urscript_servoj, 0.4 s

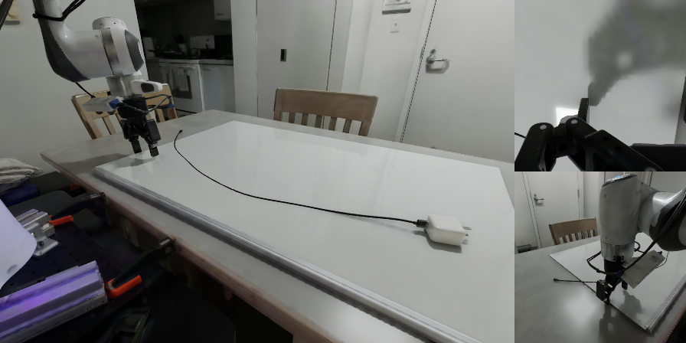R joints 17 28 15 -136 -33 156 58, 394 256 11, 0 -13 -99, -3 99 -13, 88. Camera 37 -432 297, 71 55 -44, 61 -80 -1
servoj([0.2890, 0.4832, 0.2554, -2.3712, -0.5819, 2.7221, 1.0170])
rq_move(0)

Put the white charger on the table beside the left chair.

servoj([0.1947, 0.2203, 0.3883, -2.4439, -0.3574, 2.5498, 0.8244])
